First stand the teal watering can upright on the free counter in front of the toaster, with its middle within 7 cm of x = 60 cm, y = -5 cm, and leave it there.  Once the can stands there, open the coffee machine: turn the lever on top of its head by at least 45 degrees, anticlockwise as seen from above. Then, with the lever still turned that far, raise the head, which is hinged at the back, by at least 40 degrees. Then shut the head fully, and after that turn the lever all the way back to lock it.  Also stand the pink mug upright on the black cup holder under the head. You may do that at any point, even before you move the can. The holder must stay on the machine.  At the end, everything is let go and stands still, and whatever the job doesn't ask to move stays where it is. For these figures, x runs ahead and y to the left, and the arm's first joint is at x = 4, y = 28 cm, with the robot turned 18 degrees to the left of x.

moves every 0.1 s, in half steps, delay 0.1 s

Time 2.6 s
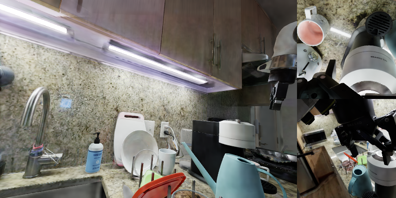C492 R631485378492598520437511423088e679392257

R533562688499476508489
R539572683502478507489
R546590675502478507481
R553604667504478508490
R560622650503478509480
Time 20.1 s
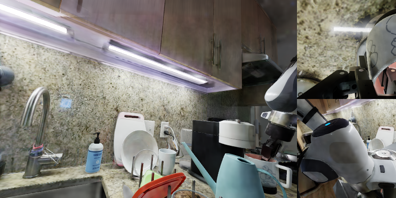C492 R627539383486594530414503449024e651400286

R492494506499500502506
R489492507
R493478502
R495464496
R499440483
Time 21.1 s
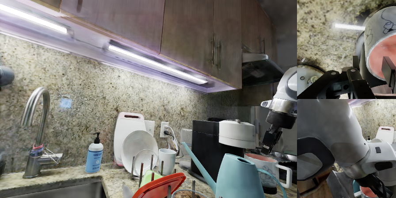C492 R625525380486594530419507442036e662395276

R408460375485458501512
R398482380486458498505
R401508398489466494500
R410528416490472492500
R437540443492482493500
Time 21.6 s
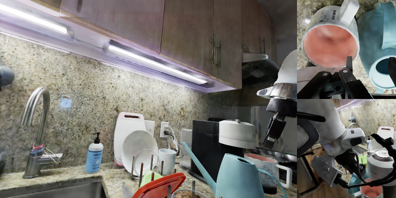C492 R608518361479596520435502424049e672392267

R458548467492490493500
R479538487494496494500
R490526499
R494512506
R493506508
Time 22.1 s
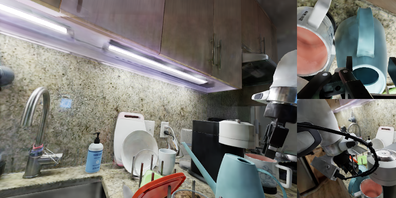C492 R602524354481597515440501420049e667392268

R494502506
R494502506
R494504504
R495504503
R497504501
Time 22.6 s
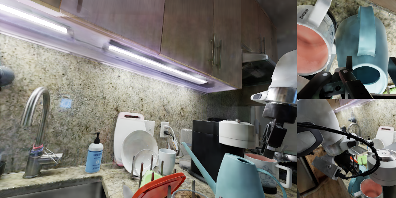C492 R601524355481597515440501420049e666393269

hold
hold
hold
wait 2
R497516501
R494536504498496499500
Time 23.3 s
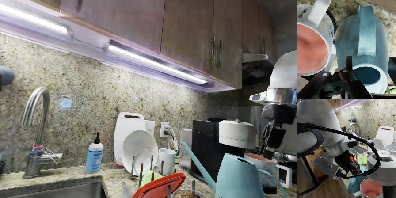C492 R601525355481597515440501420049e664393270

R491552508
R492564512
R491564514
R492560516
R491550514
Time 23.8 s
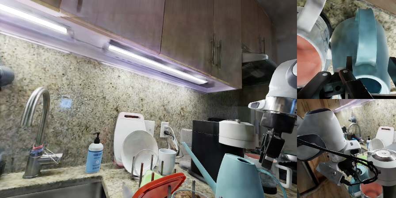C492 R600533355480597513442499419049e657394273

R491542514
R491532510
R493524508
R498514508
R499508508
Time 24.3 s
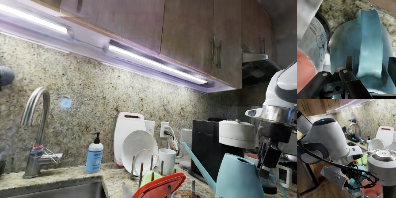C492 R598540356481597513442500419049e649397277

R502504507501500498460
R502502507501500498460
R503500505500500500460
R503500503500500500465
R504500501500500500471
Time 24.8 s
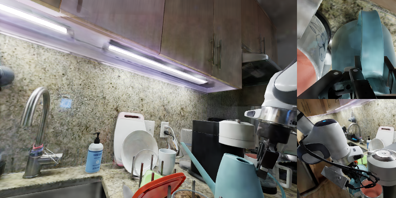C492 R598540357482597513442500418030e648397277

R504500501501500498471
R502500501501500498471
hold
R499486496
R497472491
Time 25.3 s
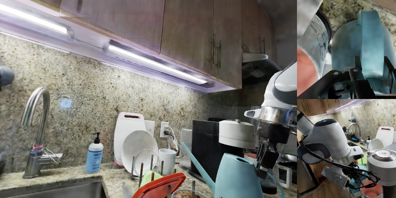C492 R598540357482597514443501418030e648397277

R492442479
R488414465
R483384444496502505490
R483366425495502509490
R488376422495504509490
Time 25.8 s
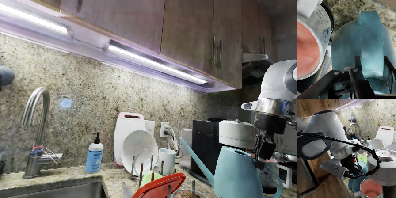C492 R596531357485598516444505417030e655395274

R493390424495504509490
R499426439496504507490
R504458455496504505490
R506480468
R506490477
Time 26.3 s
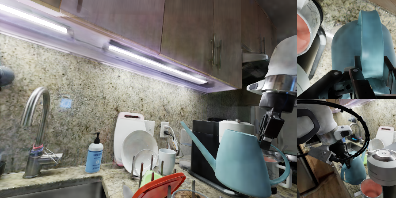C492 R594517349482597515443502418030e671392265

R502492480
R500490481
R499490483
R500490487
R501494492
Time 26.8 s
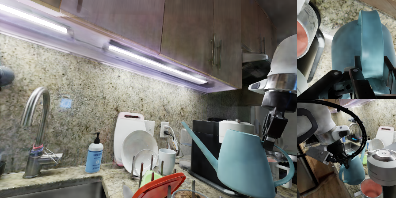C492 R595516347482597514442501419030e673392264

R499496496
hold
hold
R499504502
R499504502
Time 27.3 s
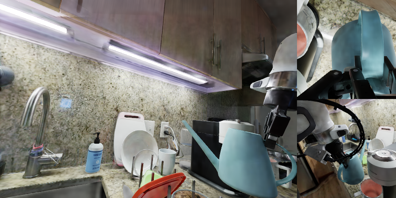C492 R595515346482597514442501419030e675392263

R499504502
R499502502
R499502504
R499502504
R499502504
R507482492
R514462482500502500490
R528422465500508500490
R541384452499512502490
R557350447501518503490
R571330445503522505490
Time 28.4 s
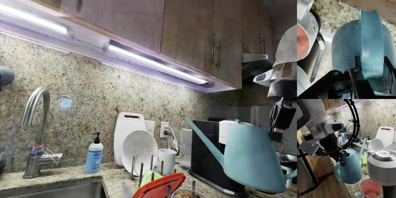C492 R598507343484598513439501421030e682393257

R580322455505528504490
R585322465505532504490
R587328493505538504490
R587334516506542502490
R586352553504546501490
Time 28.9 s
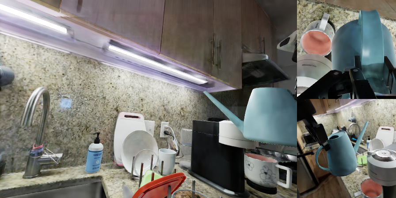C492 R612476337485597517425500434030e702400239

R583368582503550499490
R576396615501554498490
R570418639499554496490
R563450660499554496490
R561474674497554495490
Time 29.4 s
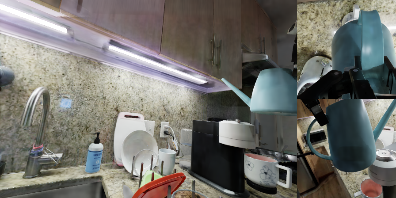C492 R628454352489596524408499461030e699400235

R555506680497554495490
R551526685497554495490
R547560678499552496490
R544586666501550496490
R537616643501544496490
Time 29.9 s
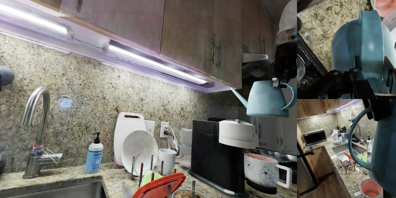C492 R642457380499597525400500495030e684393251

R534636621503540499490
R529650598502534501490
R526660580502530501490
R522668560501526503490
R519674546503524505490
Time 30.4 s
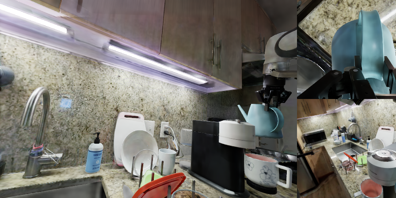C492 R650483398508597524402504519030e671393269

R516670535503522505490
R514666528503518505490
R511652525503516505490
R510642522503514505490
R508628520503510505490
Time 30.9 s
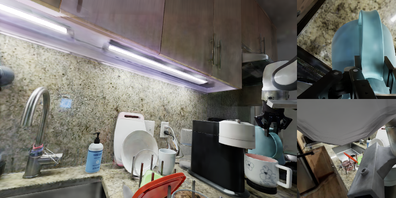C492 R653513403511597523405504531030e662397283

R507616517503508505490
R503602516503506505490
R500592513503504505490
R499578510
R497568510
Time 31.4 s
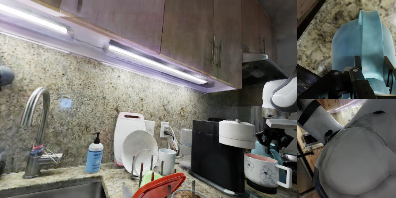C492 R655532404512597523406503535030e656403294

R499552508
R499540508
R499526508
R499514508
R499508508
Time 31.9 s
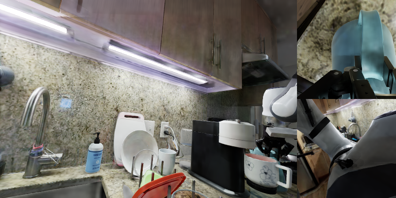C492 R655540404512597523407503535030e653406299

R499506508
R499506508
R499506508
R500506506
R503506505
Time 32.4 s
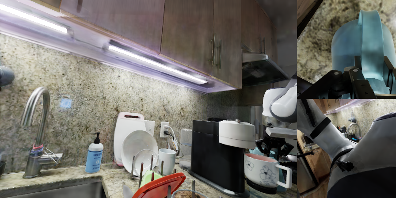C492 R654540405511597524407502536030e653406299

R501504504
R499504502
R497504501
R497504501
R498504499
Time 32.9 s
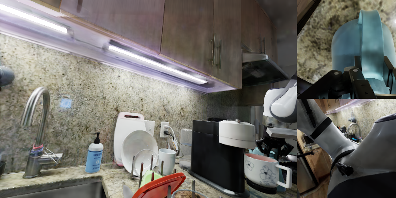C492 R655541405510597524406501535030e654406300

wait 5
R499504497498500499520
R499502497498500499520
R501502498498500499520
R500500500500502500512
R501494503
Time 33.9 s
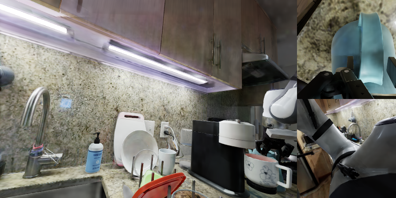C492 R654542405510597524406502535048e653407300

R501492503
R502468501500502500539
R503448499500502500539
R500406494500502500536
R499372485498502499526
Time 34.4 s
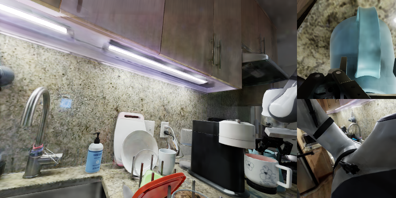C492 R654539407510596525406501535067e654406299

R486342472501502498517
R477326461501504496507
R463326446503506497500
R451332438506508496500
R437346429508510494500
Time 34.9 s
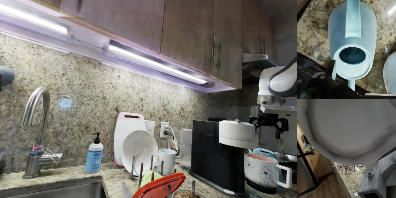C492 R648512406510596528406500535089e660398285

R428358426511512493500
R411380418511510493500
R400396414513510492500
R388424413516508490500
R379448412516506489500
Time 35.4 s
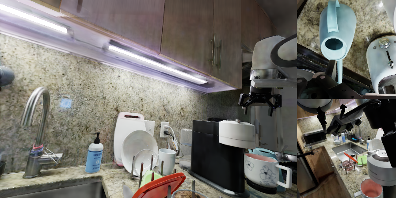C492 R629487396513593534408499539089e667393270

R379478414516506489500
R379498418516504489500
R399514431514504490500
R413522444514504490500
R445530469511504491500
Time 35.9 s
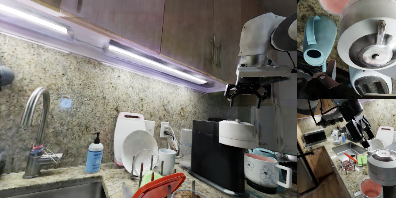C492 R602484381516589542408499539089e665392265

R467532485509504490500
R492524499507504492500
R504512506506504494500
R508500509506504496500
R508494509508502496500
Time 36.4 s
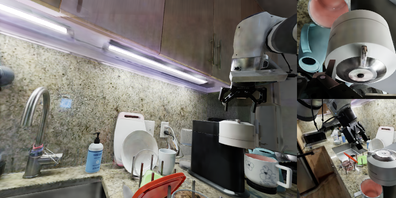C492 R595489377519588544408500539089e661393267

R508492509507502498500
R508494507505502497500
R507496504
R506498502
R506498502
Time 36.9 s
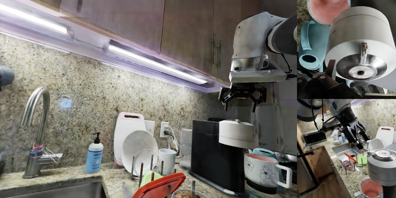C492 R595488378520587545408500540089e661393267

R504498499
R504500499
R504500499
hold
hold
hold
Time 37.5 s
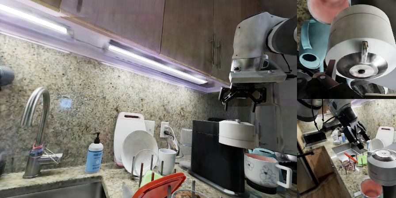C492 R596488378520587546408500540089e661393267

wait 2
R503516503
R508532509
R510542516
R508550520
R503546522
R499540521
R497530516503498503460
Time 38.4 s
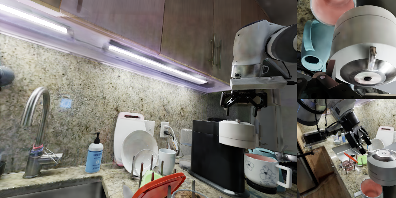C492 R599494380522587545409502541089e660393269

R494520511503498505460
R491514508503498505460
R492510506503498505460
R492508504501498504460
R492508504501498504460
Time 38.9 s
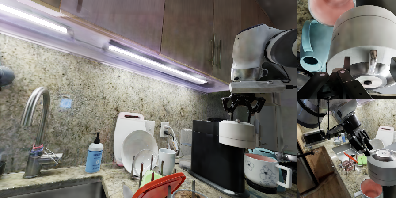C492 R599496381522586545409502541049e659393270

R495508503501500504460
R497508503501500503468
R497504501499500502478
R498502499500500500488
R503500497500492500492
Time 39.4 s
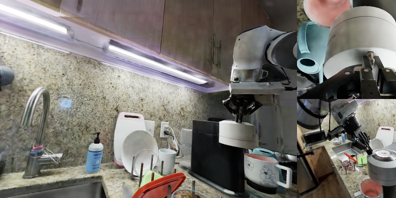C492 R598497382520586546408500540009e659393271

R508500496500482500492
R515500494500466500492
R521500492498450499492
R530500491499438497492
R534500492499430497492
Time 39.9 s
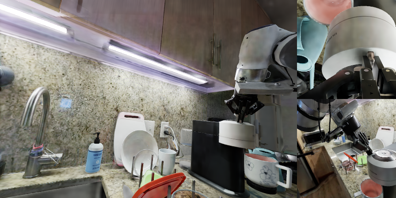C492 R599497381513586548404500527009e662393268

R537500495501426498492
R539500498501424498492
R537500502501426498492
R536500506499426497492
R535500507499432497492
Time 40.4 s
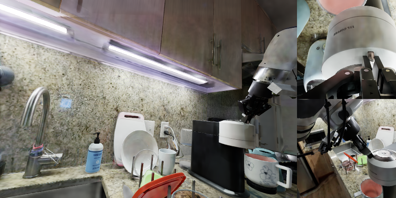C492 R605497381491586550401500483009e671392264

R532500511499436497492
R526500511501446498492
R522500509501454498492
R513482511490468492492
R507462511479480487492
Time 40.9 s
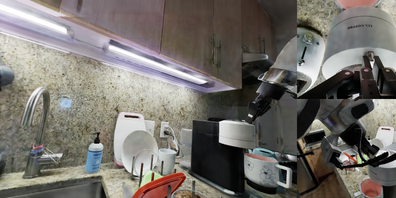C492 R610497382476586544413500451009e677392265

R499440515467490479492
R491418520460494474492
R484410529456494473492
R479406537454496472492
R472406546454496474492
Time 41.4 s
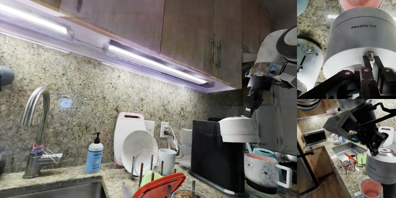C492 R609489384487596525415502447009e673393268

R467406555454496472492
R461408561461494477492
R457410568469494479492
R457418566483494488492
R460426565493494496492
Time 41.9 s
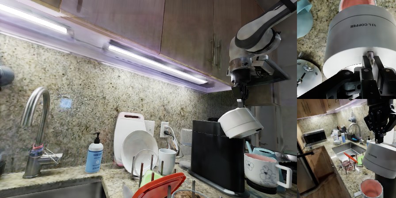C492 R606479389502600498415501448009e653397280

R465440554500494500492
R473452544503494503492
R486474523505494504514
R496492507504494506511
R496492505504494506511
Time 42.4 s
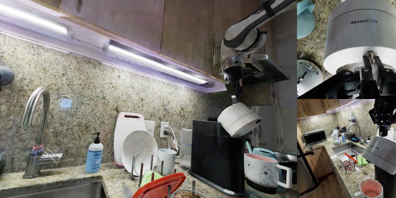C492 R604475393505600494415502448013e645401285

R497494497503492505500
R494494492501492504500
R493490489501492504500
R494490487499492504500
R494488487499492504500
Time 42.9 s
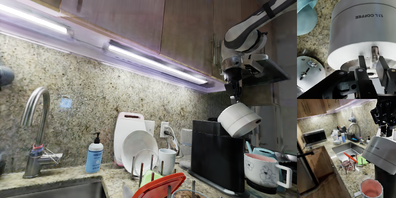C492 R604476395505600496415502448020e645401285

R494490487499492504500
R494492487
R497496491
R498498493
hold
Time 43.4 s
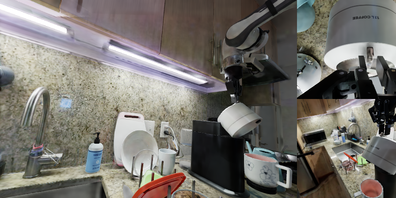C492 R604474393503600497417501445020e646400284

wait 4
R500504500502502501500
R503506497
R503506497
hold
R500500500504502501481
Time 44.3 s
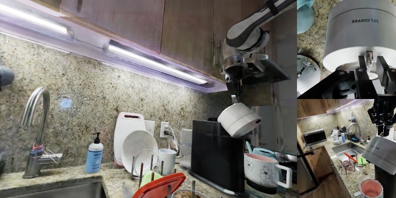C492 R604475392503600496417500445020e647400283

R499500502504502501481
R508510490513502506484
R515522480522502511492
R523542468534502519492
R529558457542502526492
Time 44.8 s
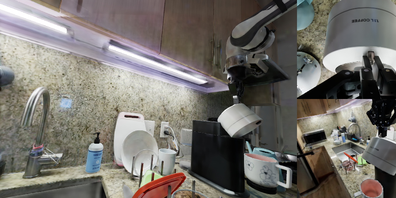C492 R605476391500600502417501444009e653397280

R532574454544502531492
R532586454546502532492
R526588460541502530492
R521586467536502525492
R513570479527504519492
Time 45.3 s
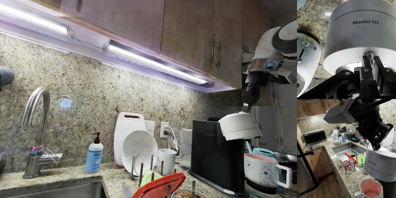C492 R609487385481594528417501444009e676392268

R508552488523504514492
R506534496516504509492
R504524499511504506492
R504518499508502502492
R504518501
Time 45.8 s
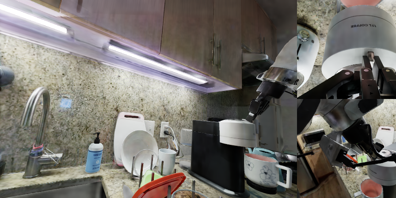C492 R610495382473587541417500444009e681393265

R504520501
R504522501
R504526501
R504530501
R500528500497512497492
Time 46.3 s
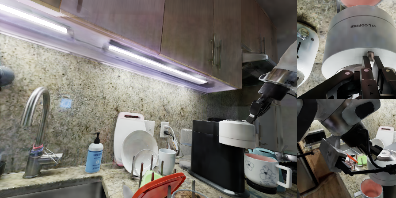C492 R610496382471585543417500445009e680393265

R494526498497522497492
R489526494496540494492
R484526492496552494492
R477526493496564494492
R475526494494570494492
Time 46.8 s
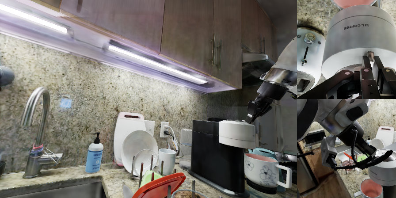C492 R608496381478585548408499460009e676392264

R472526495494576494492
R469526498494578494492
R470526501493580496492
R470526503493578496492
R473528506495572496492
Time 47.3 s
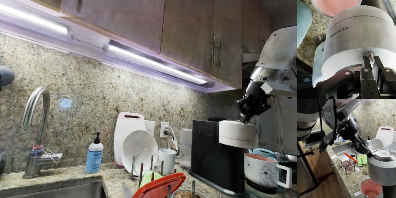C492 R602496380500586552400498503009e668392264

R477526507496566494492
R481528506496556494492
R483528507496550494492
R485528508495546496492
R485528508493546496492
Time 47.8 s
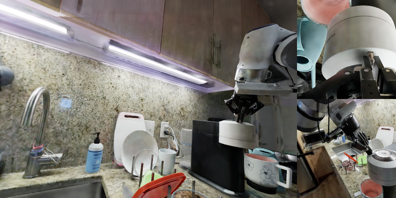C492 R598496381516585549406498535009e661393269

R490526505492536498492
R488524504492526498492
R490518499494512500491
R491512495494500500491
R492510493494498500514
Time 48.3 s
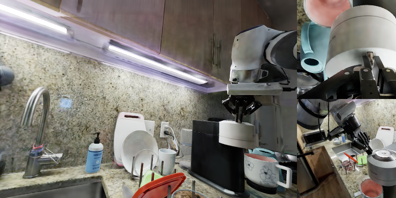C492 R598496382523585547411500545010e658394271

R492506491494496500509
R491502489495496503522
R496496488496496501513
R501488492494498500528
R504480493494500500518
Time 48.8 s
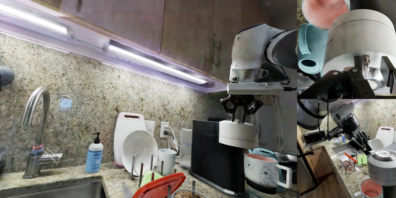C492 R596496380522585548410499543031e658394270

R501468485494500500540
R499458477494502498540
R495444463494502498538
R493434451493502496528
R493436451493502496517
